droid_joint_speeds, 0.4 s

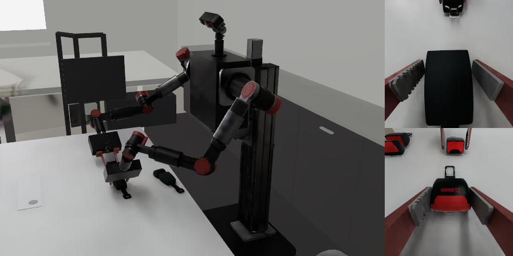R joints 146 -76 -117 -35 85 89 -93, 525 -137 28, -6 81 -58, 100 7 0, 50. L joints -123 -89 133 -74 -57 68 51, 528 42 24, 2 -71 -71, -100 -3 0, 65. Torso joints 491. Base. Camera 832 1664 855, -35 -87 -34, -93 37 0

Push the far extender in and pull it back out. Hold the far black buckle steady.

[-0.12, 0.32, 0.11, -0.11, 0.08, 0.25, -0.17, 0.89, 0.00, 0.00, 0.00, 0.00, 0.00, 0.00, 0.00, 0.00, 0.000, 0.000, 0.000, 0.000]
